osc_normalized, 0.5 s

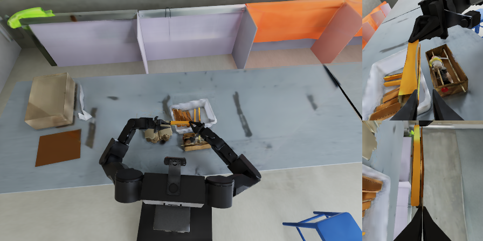R 467 -68 230, 62 79 -2, 1 2 100, 0. L 433 73 230, 15 -94 -31, -95 -5 -31, 18. Camera -170 -38 1333, 51 3 -86, 6 -100 1

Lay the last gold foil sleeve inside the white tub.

[0.000, 0.000, 0.000, 0.000, 0.000, 0.000, 1.00, 0.019, 0.002, 0.001, 0.009, -0.041, -0.001, 0.63]
